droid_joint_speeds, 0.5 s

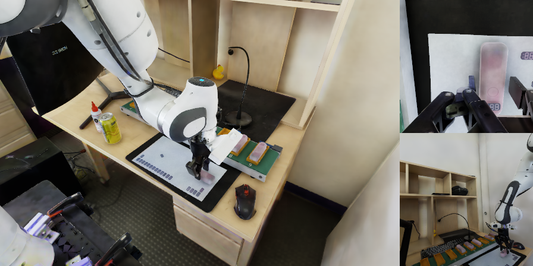R joints -31 27 11 -130 -13 156 -101, 500 -173 30, 0 -1 -100, -100 -1 0, 46. Camera 86 -468 632, 62 45 -64, 58 -81 -1

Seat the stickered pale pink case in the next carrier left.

[0.00, 0.01, 0.00, 0.00, -0.01, 0.01, 0.00, 0.48]
